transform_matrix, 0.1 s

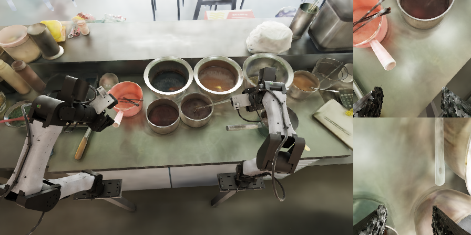R 322 -377 179, 42 4 -91, 89 16 42, 44. L 200 222 305, 37 -32 -87, -75 -65 -8, 56. Camera -193 -22 959, 50 -3 -87, -6 -100 0
right matrix: -0.161 0.895 0.417 0.322 0.986 0.161 0.036 -0.377 -0.035 0.417 -0.908 0.179; gripper: 0.044
left matrix: 0.546 -0.753 0.368 0.200 -0.687 -0.653 -0.318 0.222 0.480 -0.080 -0.874 0.305; gripper: 0.056

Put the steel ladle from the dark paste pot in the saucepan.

right matrix: -0.248 0.849 0.466 0.339 0.969 0.229 0.097 -0.369 -0.024 0.475 -0.879 0.184; gripper: 0.045
left matrix: 0.544 -0.753 0.369 0.200 -0.688 -0.653 -0.318 0.222 0.480 -0.081 -0.874 0.306
